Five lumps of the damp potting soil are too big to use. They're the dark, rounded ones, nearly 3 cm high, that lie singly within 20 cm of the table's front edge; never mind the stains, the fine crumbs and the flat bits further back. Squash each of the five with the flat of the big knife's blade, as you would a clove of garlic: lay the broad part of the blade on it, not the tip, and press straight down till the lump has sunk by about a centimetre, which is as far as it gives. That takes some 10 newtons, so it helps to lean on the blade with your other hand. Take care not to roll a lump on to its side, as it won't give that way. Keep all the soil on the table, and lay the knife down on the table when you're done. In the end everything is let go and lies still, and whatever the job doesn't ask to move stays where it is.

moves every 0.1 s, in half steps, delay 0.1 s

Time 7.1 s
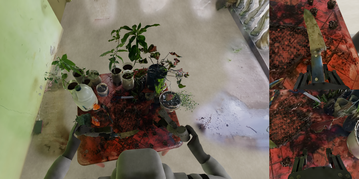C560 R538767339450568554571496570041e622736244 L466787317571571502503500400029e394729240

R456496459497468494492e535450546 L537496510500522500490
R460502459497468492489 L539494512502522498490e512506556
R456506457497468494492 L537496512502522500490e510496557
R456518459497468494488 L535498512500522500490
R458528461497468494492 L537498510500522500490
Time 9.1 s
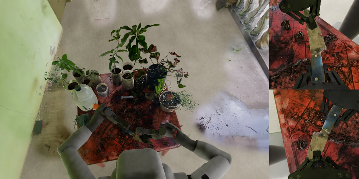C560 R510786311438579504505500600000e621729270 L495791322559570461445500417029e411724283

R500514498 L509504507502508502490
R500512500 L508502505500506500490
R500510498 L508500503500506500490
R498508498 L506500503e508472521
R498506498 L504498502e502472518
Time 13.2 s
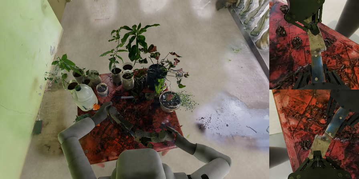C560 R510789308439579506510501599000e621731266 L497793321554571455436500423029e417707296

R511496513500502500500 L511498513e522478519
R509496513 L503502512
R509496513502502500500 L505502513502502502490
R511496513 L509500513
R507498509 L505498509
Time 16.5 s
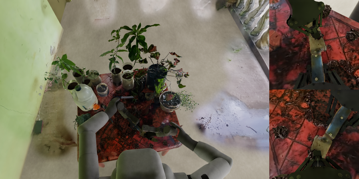C560 R519802320438578508511499599000e622730266 L508802333554571454435500424029e439708305

R509454493498502498500 L502468496
R508436497 L506454497500496498490
R523448492502504500500 L519458488500490498490
R531464489502506500500 L526470481500486500490e478454502
R532480485498506498500 L523478476500490500490e484462500
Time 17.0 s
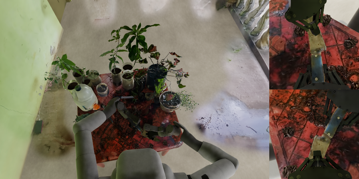C560 R524791318439579509515500599000e626725264 L512794330557570458440500420029e434702305

R517490490 L506490487
R515498492500502500500 L507498491500494500490
R519500490 L511500489500490500490
R519500488500504500500 L510500485500492502490
R515500492 L507500489
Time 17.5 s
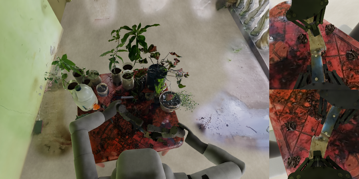C560 R529789316439579511518500598000e630720260 L516792326559571461445500417029e431698305

R513500489 L507500493500496500490
R513500491500502500500 L507500493500494500490
R509500495 L503500494
R509502493 L503500494500496500490
R509502493498502500500 L504502496
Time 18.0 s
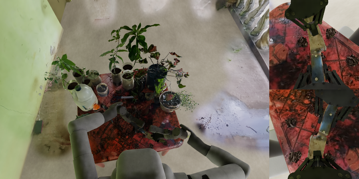C560 R532789315439579512519500598000e632717258 L518792325561571463448501415029e430697304

R507502495 L502502496
hold
hold
hold
hold
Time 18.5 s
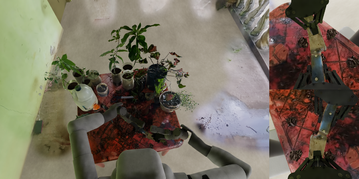C560 R532789314439579512519500598000e633716257 L518792324561571464448501414029e430697304

hold
hold
R505504511 L507500511
R512508519 L512502521
R518514534 L519508532
R524518541 L524514537
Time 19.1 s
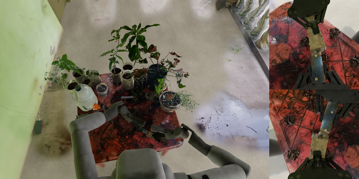C560 R535790317439579511519501598000e632717258 L520793328560571464448500414029e434698305

R520528538 L522522535
R517534532 L519528530
R508536515 L508532515
R503536506 L504530502
R498534500 L498528498
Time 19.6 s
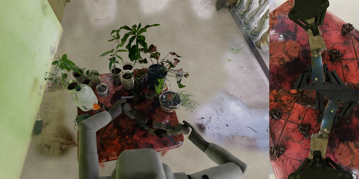C560 R538798324440579512520500598000e630720260 L524798334561571464449501414029e442704307

R498532498 L498526498
R500526498 L498520498
R502526496 L498514498
R503522494 L498508498
R505520494 L498504498e494510497
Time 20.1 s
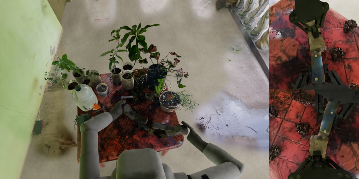C560 R537802324439578512519500598000e629722260 L524802334561571464449501414029e443707306

R505516494 Le492510497
R505514494
R505494494 L498492500
R505476494 L498484500
R503452492 L498468496500498500490
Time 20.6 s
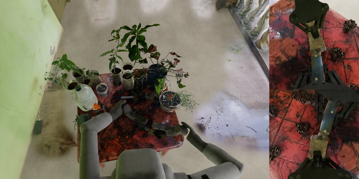C560 R538802323440579511520501598000e629721260 L523801333561571463448500415029e441707306

R499434494 L499454494
R496444479502496500500 L496456479500496500490
R495464471 L495468469
R495478469 L496476467502498500490
R497488472500498500500 L495486473502498500490
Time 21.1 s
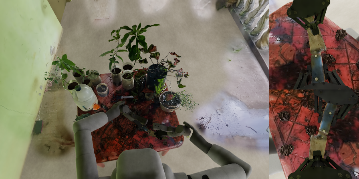C560 R537790318439579511518500598000e633715257 L523793327562570465451499413029e434700305

R499494476 L494494477e469498489
R498496480 L494498481502498500490e475504489
R498498484500498500500 L502496486
R498498486 L500496486
R497498488 L499496490502498500490
